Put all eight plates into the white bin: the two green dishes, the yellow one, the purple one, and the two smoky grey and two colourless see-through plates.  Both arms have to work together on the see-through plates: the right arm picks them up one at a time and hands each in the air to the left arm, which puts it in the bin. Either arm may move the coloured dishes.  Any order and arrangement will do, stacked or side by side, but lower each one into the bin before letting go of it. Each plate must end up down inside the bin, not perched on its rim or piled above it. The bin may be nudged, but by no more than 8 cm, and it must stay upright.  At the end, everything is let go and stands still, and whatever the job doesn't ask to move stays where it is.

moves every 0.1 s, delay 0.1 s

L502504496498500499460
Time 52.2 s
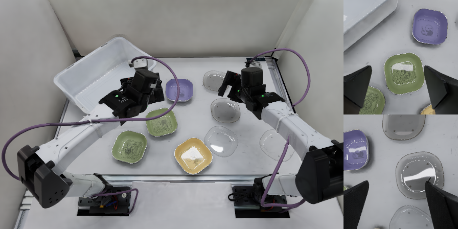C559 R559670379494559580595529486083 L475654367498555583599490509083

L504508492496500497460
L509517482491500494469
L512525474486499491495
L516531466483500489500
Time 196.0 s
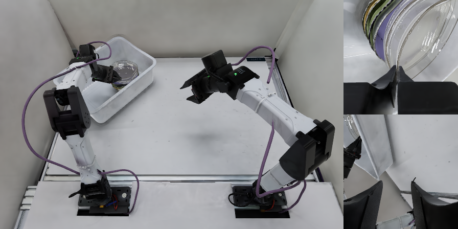C559 R511654367458576549549565442040 L432686413519584551524445580003

L502495502
L502496501
L501497501
L502498500
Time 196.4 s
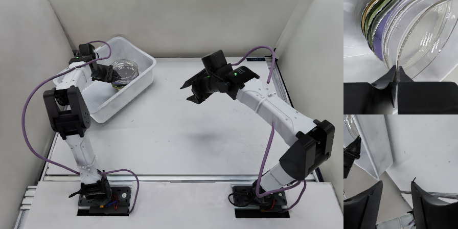C559 R511654367458576549549565442040 L432686414519583552523445580003

L501498500
L501498500
hold
L501498500
L501498500
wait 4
L501499500500501500540
L501498500500501500540
L500493499500500500540
L500491496499500500510
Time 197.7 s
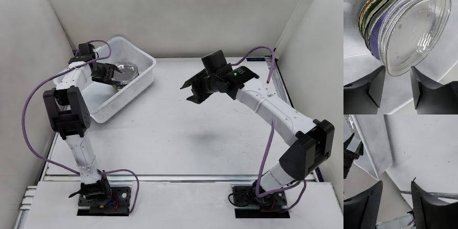C559 R511654367458576549549564442040 L432685415519583553523444579042

L499484492499500500506
L498477488
L498464483500500500500
L498451480503501501500
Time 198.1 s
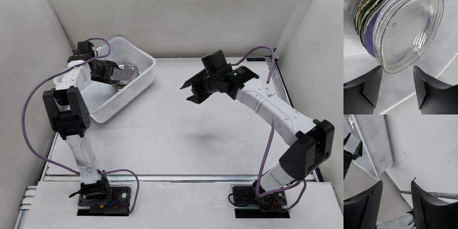C559 R511654367458576549549564442040 L432682415519582554523443579049

L498441481507501501500
L499437484509501502500
L500457487506501502500
L500480489
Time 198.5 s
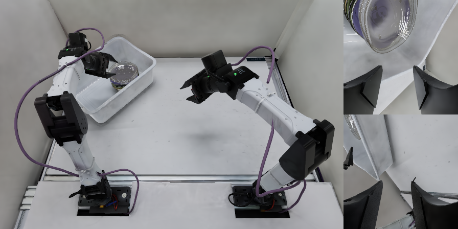C559 R511654367458576549549564442040 L432664413518577562524436573049

L500500490
L500509491495501500500
L500509491495501500500
L500508492496501500500
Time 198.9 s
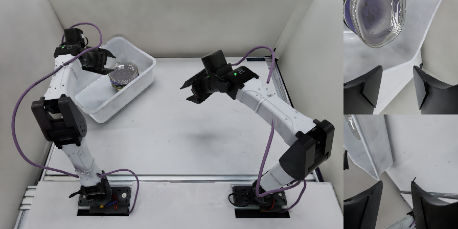C559 R511654367458576549549565442040 L432660412518575564524433571049

L500508493496501500500
L499506495
L499505496
L499504498
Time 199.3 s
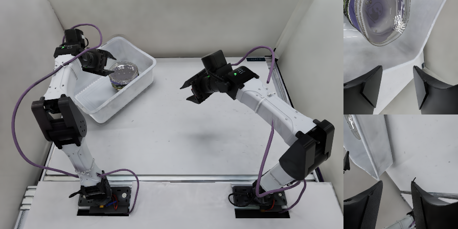C559 R511654367458576549549565442040 L432661410518576562525435572049

L500503499
L500503500
L500503500
L500502500
L500502500
L500502500
L500502500
hold
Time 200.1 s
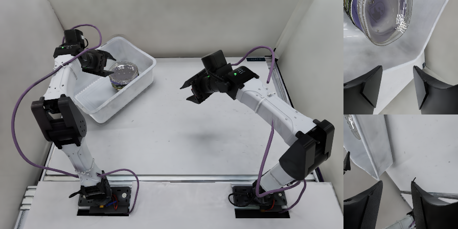C559 R511654367458576549549565442040 L432661410519577561525436573049

hold
hold
hold
hold
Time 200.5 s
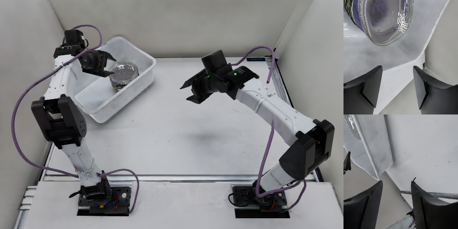C559 R511654367458576549549565442040 L432662410519577561525436573049

hold
hold
hold
hold
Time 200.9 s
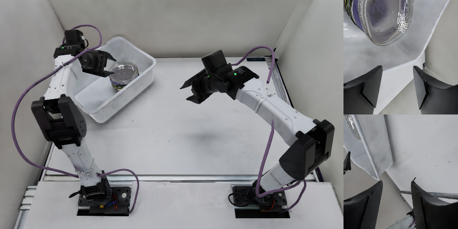C559 R511654367458576549549565442040 L432662410519577561525436573049

hold
hold
hold
hold
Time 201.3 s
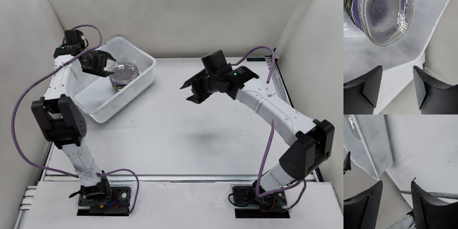C559 R511654367458576549549565442040 L432662410519577561525436573049

done
